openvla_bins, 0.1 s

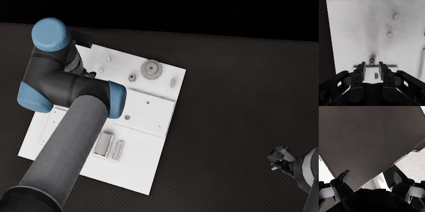R 270 150 791, 1 29 96, 75 63 -20, 85. L -231 -72 1113, 0 28 96, 96 28 -8, 28. Camera 1111, 0 -28 -96

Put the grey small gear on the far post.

128 128 128 128 128 128 255 128 128 128 128 128 128 84
